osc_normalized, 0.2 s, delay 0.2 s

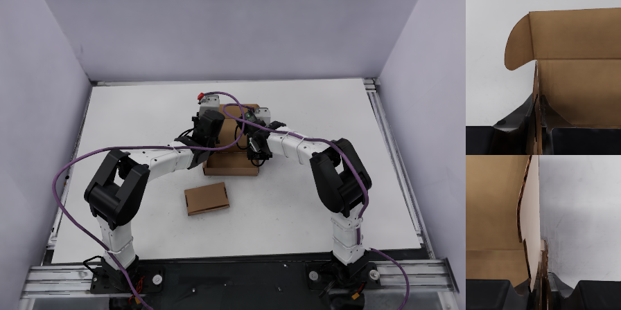R 387 -82 41, 50 -2 -86, -3 -100 1, 6. L 453 87 105, 88 4 -48, 0 -100 -8, 3. Camera -176 -4 969, 52 0 -85, -2 -100 -1

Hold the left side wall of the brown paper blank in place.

[0.000, 0.000, 0.000, 0.000, 0.000, 0.000, 1.00, -0.002, -0.001, -0.001, 0.003, 0.002, -0.003, 0.73]
